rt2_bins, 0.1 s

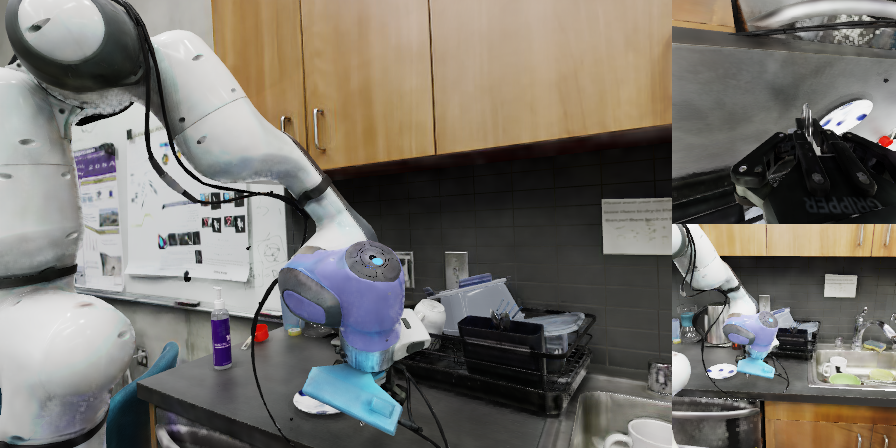R 412 -172 51, 46 35 -82, -20 94 29, 18. Camera -170 -551 387, 81 59 -2, 59 -81 -5

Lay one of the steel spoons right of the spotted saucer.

0 128 128 126 128 128 128 255
